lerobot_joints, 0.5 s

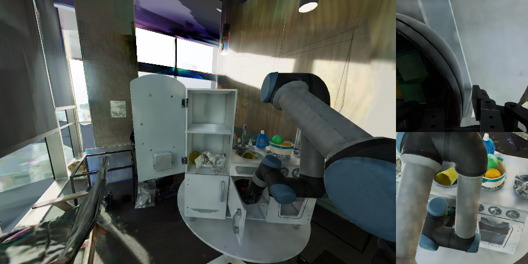R joints -208 -28 131 -211 -80 108, 487 -56 241, 34 2 -94, -68 69 -24, 25. Camera 47 489 765, 87 -44 -22, -45 -89 3
{"j1.pos": -207.7, "j2.pos": -27.7, "j3.pos": 130.5, "j4.pos": -210.5, "j5.pos": -80.0, "j6.pos": 107.7, "grip.pos": 29}

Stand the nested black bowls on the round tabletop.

{"j1.pos": -207.4, "j2.pos": -27.6, "j3.pos": 130.4, "j4.pos": -210.8, "j5.pos": -80.1, "j6.pos": 107.9, "grip.pos": 0}
